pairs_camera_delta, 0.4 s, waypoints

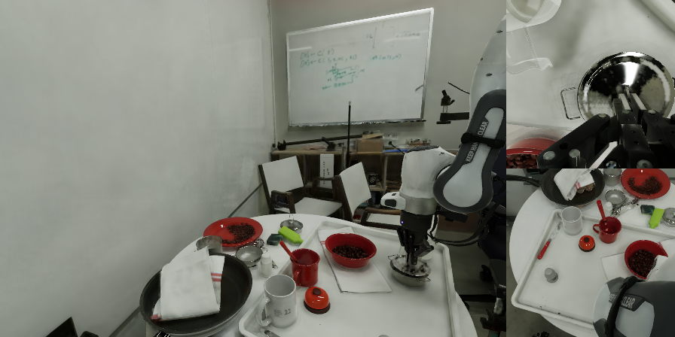R 470 274 728, 6 97 25, 7 24 -97, 3. Camera 546, -6 -97 -25

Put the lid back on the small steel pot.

position x=-2 y=-2 z=+7 rotation rx=+0.1 ry=+0.0 rz=+0.0 grip=-3
